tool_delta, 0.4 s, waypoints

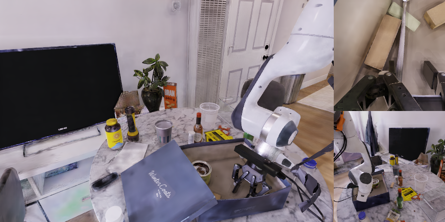R 259 567 431, -43 86 -27, -54 0 84, 44. Camera 583, -1 44 90, 100 2 0

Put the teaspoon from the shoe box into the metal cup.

R500500500500500500496
